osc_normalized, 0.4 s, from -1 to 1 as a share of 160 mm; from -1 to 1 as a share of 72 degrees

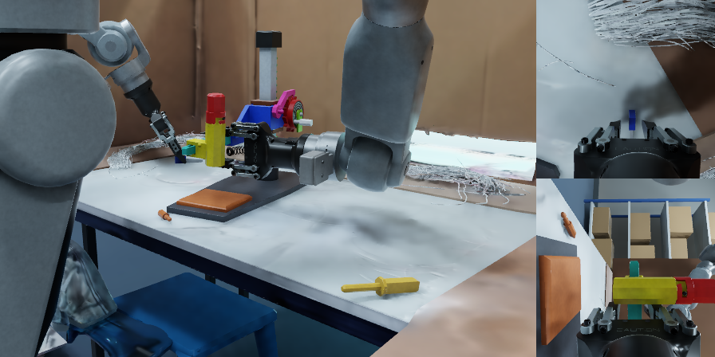R 340 36 100, -29 96 0, 0 0 100, 41. L 512 321 13, 41 -27 -87, 56 83 1, 32. Camera -270 -672 272, 71 66 -24, 68 -73 1

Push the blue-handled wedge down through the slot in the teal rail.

[0.002, 0.002, 0.002, -0.001, -0.002, -0.002, 1.00, 0.006, -0.003, 0.000, 0.008, -0.001, 0.003, 1.00]
